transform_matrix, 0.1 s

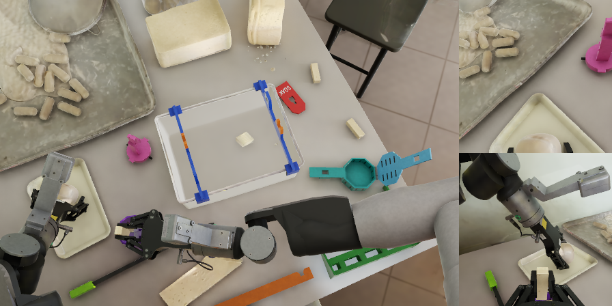R 386 158 114, 47 87 -16, 88 -48 0, 13. L 524 267 32, 59 -15 -79, -57 -77 -28, 70. Camera 181 27 968, 30 -12 -94, -38 -93 0
right matrix: 0.075 0.877 0.474 0.386 0.143 -0.480 0.866 0.158 0.987 0.002 -0.161 0.114; gripper: 0.013
left matrix: 0.568 -0.574 0.590 0.524 -0.621 -0.770 -0.150 0.267 0.540 -0.281 -0.793 0.032; gripper: 0.070

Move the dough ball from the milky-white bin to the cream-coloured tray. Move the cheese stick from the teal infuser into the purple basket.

right matrix: 0.076 0.877 0.474 0.386 0.143 -0.480 0.866 0.160 0.987 0.002 -0.162 0.103; gripper: 0.012
left matrix: 0.568 -0.573 0.590 0.524 -0.621 -0.770 -0.150 0.267 0.540 -0.281 -0.793 0.033
